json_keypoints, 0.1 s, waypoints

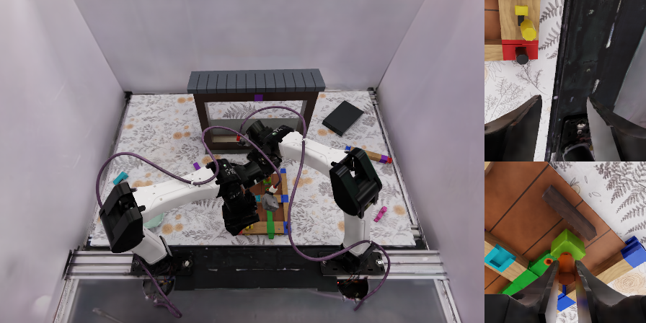R 296 -41 69, 18 21 -96, 71 -70 -2, 15. L 90 61 117, -25 -26 -93, -95 -14 30, 43. Camera -179 23 949, 51 2 -86, 0 -100 -2
{"right": {"points": [273.8, -65.4, 184.0, 283.1, -28.3, 68.8, 308.2, -53.1, 68.3]}, "left": {"points": [120.5, 92.9, 228.3, 60.4, 56.8, 125.9, 119.8, 65.5, 107.3]}}

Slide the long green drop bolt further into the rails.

{"right": {"points": [274.3, -63.4, 184.9, 289.0, -33.3, 69.2, 303.2, -47.4, 69.1]}, "left": {"points": [140.5, 32.5, 211.9, 95.4, 31.8, 96.3, 149.2, -1.3, 92.8]}}
